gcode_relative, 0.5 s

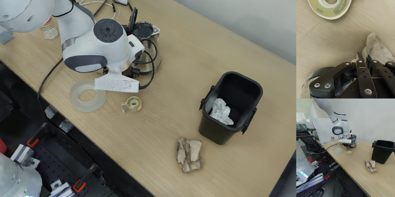R 492 -9 25, 20 13 -97, -54 84 0, 8. Camera 122 -419 805, 40 32 -86, 62 -78 0

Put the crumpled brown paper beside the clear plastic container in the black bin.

G91 G1 X-20.9 Y5.0 Z13.5 A0.0 B0.0 C0.0 S0.0
